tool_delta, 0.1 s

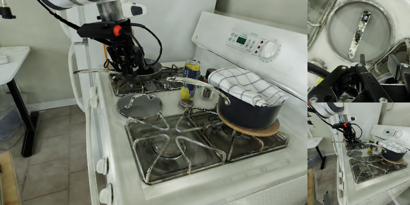R -68 250 570, 20 98 1, -80 16 57, 41. Camera 366, 3 54 84, 100 -5 0

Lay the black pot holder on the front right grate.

R493524482507494486499
